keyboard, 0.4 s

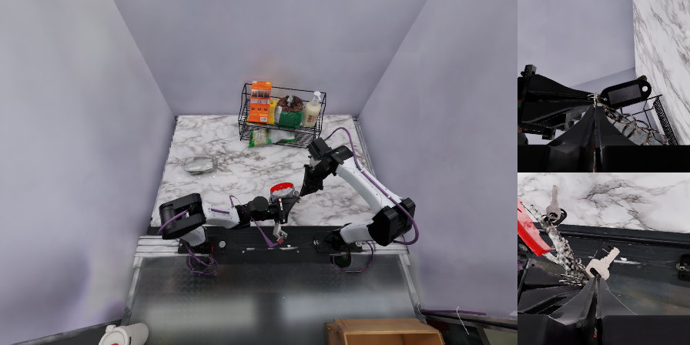R 187 779 341, -34 94 0, 92 34 -19, 2. L 154 789 308, 97 19 16, -22 96 18, 1. Camera 956, 1 87 49, 100 -1 0

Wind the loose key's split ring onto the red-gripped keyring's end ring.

R> a8 r3 s8 k8 e6 j2 x2 L> a11 r5 s3 e6 l2 x1
